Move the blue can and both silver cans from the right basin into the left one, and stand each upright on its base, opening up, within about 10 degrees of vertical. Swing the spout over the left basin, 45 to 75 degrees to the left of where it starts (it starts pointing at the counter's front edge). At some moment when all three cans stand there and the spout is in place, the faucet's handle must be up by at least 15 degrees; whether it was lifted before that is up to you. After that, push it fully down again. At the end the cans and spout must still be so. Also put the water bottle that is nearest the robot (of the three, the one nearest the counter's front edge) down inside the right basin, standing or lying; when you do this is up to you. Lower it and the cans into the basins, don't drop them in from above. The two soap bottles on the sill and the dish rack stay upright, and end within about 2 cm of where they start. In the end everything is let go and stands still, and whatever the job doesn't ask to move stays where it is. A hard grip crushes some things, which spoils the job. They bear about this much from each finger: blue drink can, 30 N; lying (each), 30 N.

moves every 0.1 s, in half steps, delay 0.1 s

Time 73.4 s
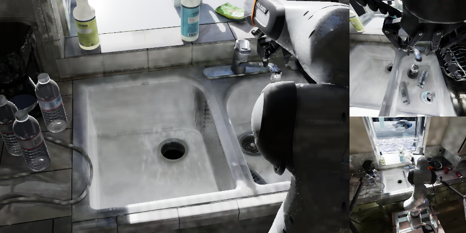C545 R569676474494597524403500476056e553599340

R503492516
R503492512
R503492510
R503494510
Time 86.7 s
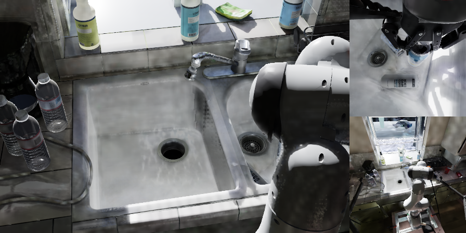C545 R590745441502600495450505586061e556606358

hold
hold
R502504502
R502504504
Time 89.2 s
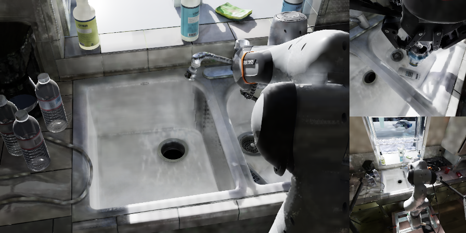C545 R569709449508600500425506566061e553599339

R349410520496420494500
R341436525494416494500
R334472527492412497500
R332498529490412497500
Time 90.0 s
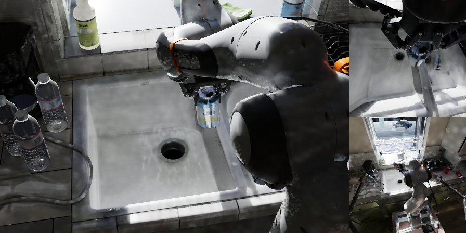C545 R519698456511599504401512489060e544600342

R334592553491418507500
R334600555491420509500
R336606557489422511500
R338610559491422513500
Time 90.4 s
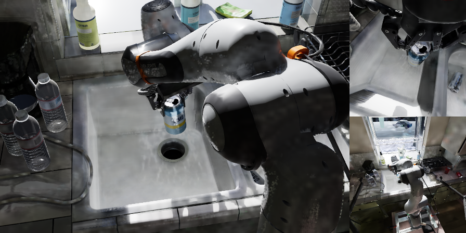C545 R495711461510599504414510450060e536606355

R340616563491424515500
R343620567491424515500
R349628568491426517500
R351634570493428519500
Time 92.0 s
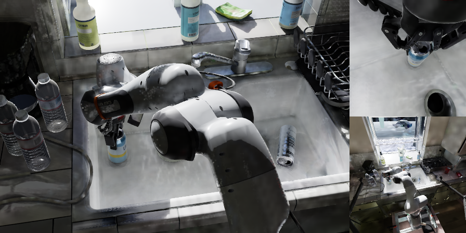C545 R449766479496600497480497402060e514651390

R483506511503496508500
R485502511503496508500
R485502509502494506500
R485502509500494506500
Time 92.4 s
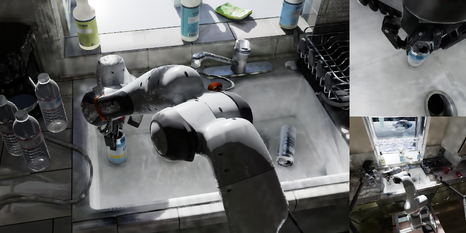C545 R449767479495600498480497402060e514652391

R487502509500496506500
R487502507500496506500
R488502505500496506500
R490502505
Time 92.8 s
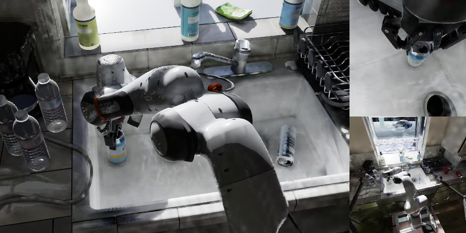C545 R448767480494600498482497402061e514653391

R494502502
hold
hold
hold
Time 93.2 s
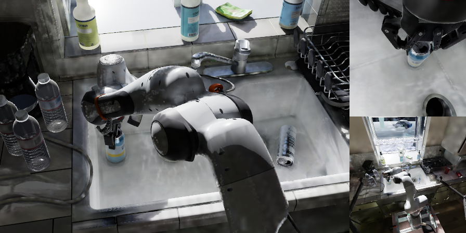C545 R447767481493600498483497401061e514653391

hold
R500502500500500500522
R502502502500500500522
R502502502500500498520
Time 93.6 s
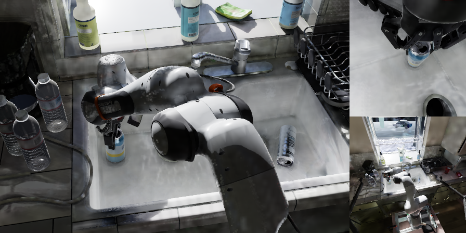C545 R447768481492600498483497402067e514653392

R502498504500500498510
R504480504
R504466504
R514438497
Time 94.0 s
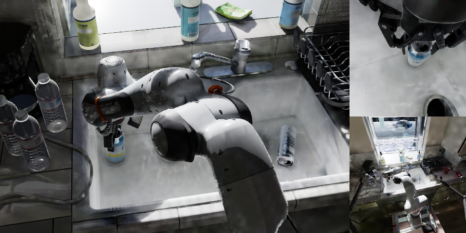C545 R447769481492600498483497402082e514654392

R521414490500502498500
R550380470500512496500
R576356448498520494500
R614344423495532492500
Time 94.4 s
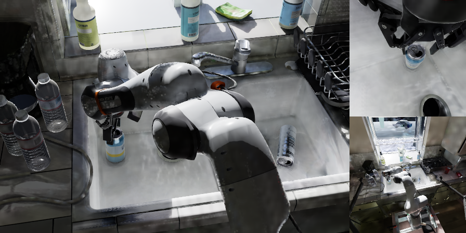C545 R447760483490600501481499402082e516649390

R641342403495542490500
R668352388497550488500
R683366381497556488500
R695380380499562488500
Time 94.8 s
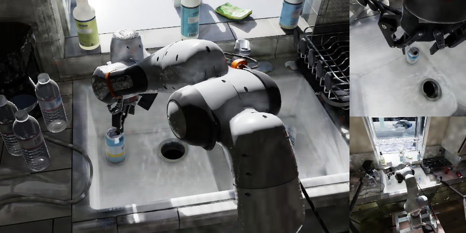C545 R462740477492600501464498407082e524629381

R699392384501564490500
R702404394503568490500
R701414402503570492500
R702424416505572492506
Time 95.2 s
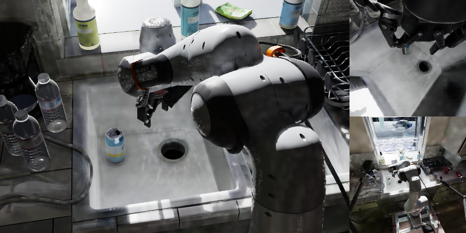C545 R489725468497600503438501421082e534612365

R701434428505572492506
R704446444507574491506
R705458456507574491500
R706474468507574489500
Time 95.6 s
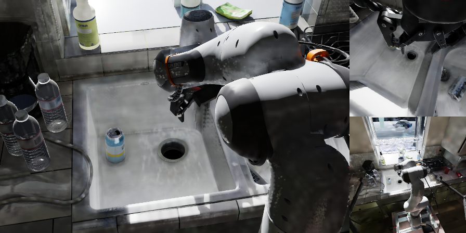C545 R517716463501600506415504448088e543604353

R705488478509574489500
R700510486509570489500
R694528493509568491500
R684554495509564491500
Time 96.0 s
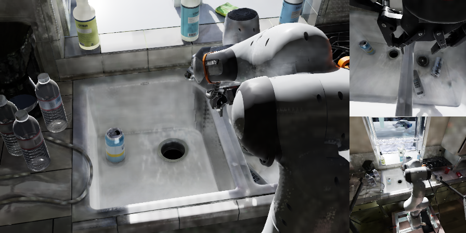C545 R548715464507599508402508480088e548602350

R677576502508560493500
R659606505508552493500
R645628509506548494500
R619646511504538496500
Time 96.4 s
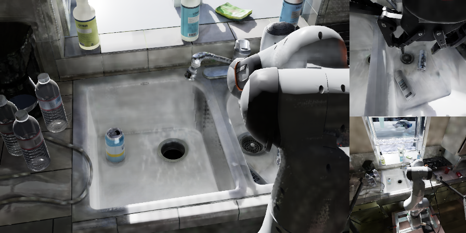C545 R575726466511599511401511509088e552605356

R599656512502530496500
R569642515502520498500
R551626516500514498500
R531592514500510500500
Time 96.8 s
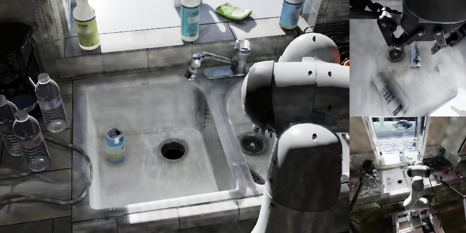C545 R590748467514598511403512520088e555614370

R521564512500508500500
R511532509
R506508504
R504496500
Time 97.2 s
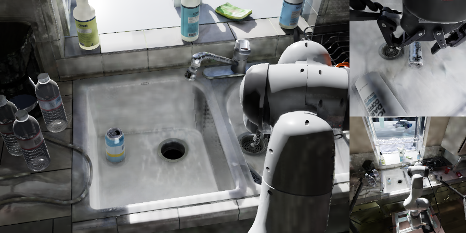C545 R593760469515598510403513522088e556621379

R502490496
R502492494
R501492492
R501492492
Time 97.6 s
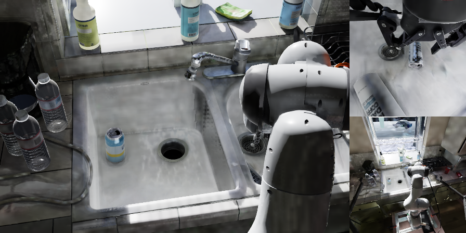C545 R593760470515598511403513523088e556621379

R499492492
R497492492
R495492492
R495492492
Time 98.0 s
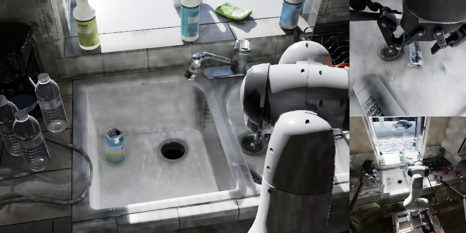C545 R593760470515598511404512524088e556621379

R497494492
R497498490
R499500490
R499500492
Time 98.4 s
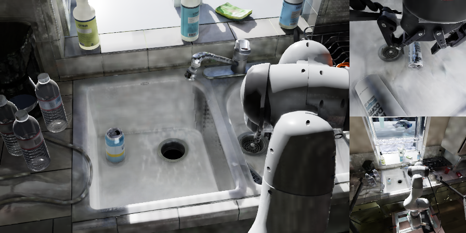C545 R593759470515598511404512525088e556620378

R500500494
hold
hold
hold
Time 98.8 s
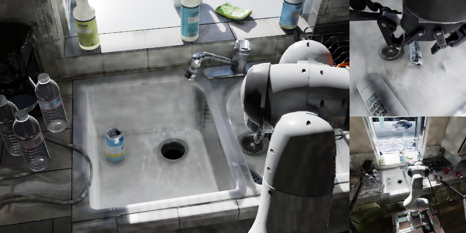C545 R593759468515598510404512525088e556620378

hold
R502510504
R502520504
R507540508
R509558511500502498500
R513576517
R516584525
R516578531
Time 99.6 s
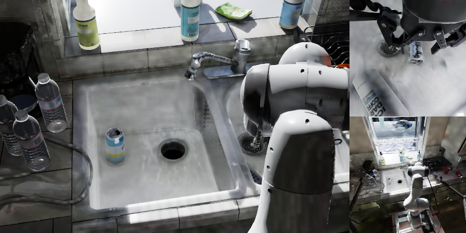C545 R593764466515599508404512525088e556622380

R517568535506500500500
R515548533506500500500
R513532533506500500500
R508520529506500500468
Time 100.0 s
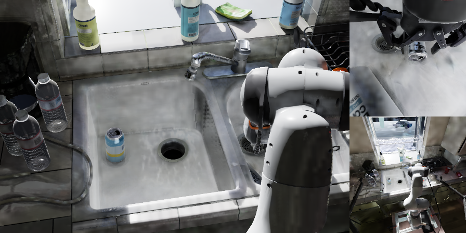C545 R594771467515599507404513525088e558627384

R506516530506500500468
R506516526506500500471
R506518524506500500481
R506518520506500500490
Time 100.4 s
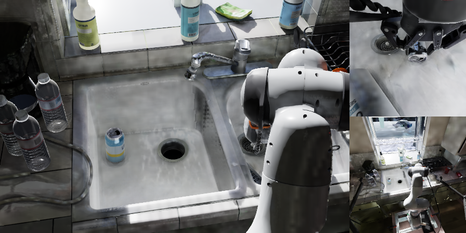C545 R594772469515599508404512525061e558628385

R505516514
R502514506
R502514502
R502512498
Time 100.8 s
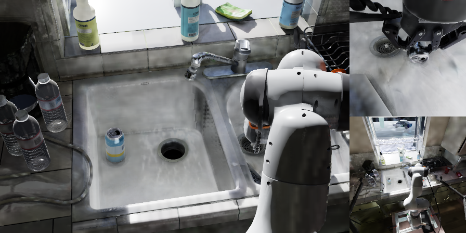C545 R595772471515598511404512526056e558629386

R502512496
R500512496
R500512496
R500488494
R497466492
R495444490
R493422491
R493424487
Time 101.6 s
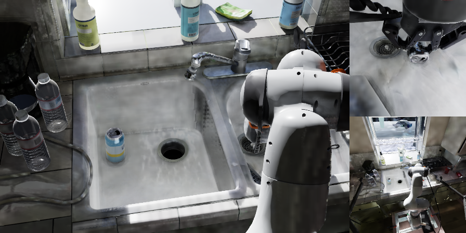C545 R595771472515598512404512526056e558629386

R492438481
R492454475494498500500
R492468471492498499500
R491474469492498499500
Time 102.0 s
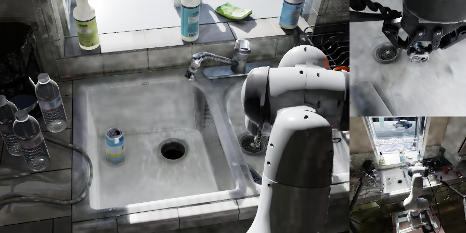C545 R595766474515598513404511527056e558626383

R494474470494498498500
R494474476
R497476482
R499484488
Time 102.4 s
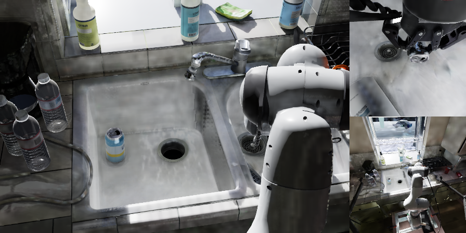C545 R594764471515598511404512526056e557624382

R502492494
hold
R504506504
R502508506
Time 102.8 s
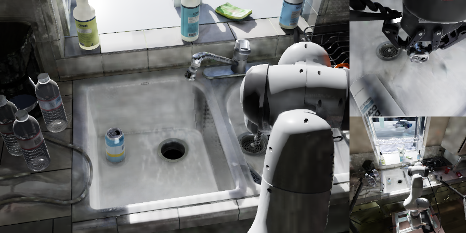C545 R594762469515598510404512526056e556622380

R503506508
R503506508
R503506508
R503506508
R503506508
R503506508
R503504508
R503504508
R500502506
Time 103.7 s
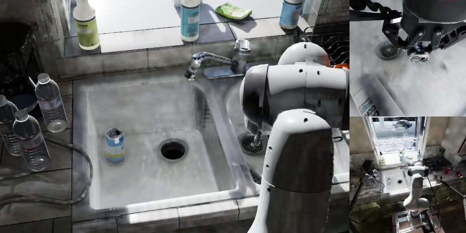C545 R594762470516598510404513525056e556623380

hold
hold
hold
hold
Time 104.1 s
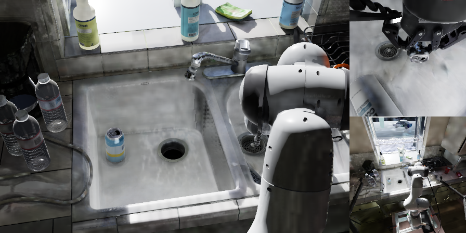C545 R594763470516598510404513525056e556623381

hold
R494486498
R488474495
R467438489
R446402478498500500500
R421364462492494497500
R403338443488490495500
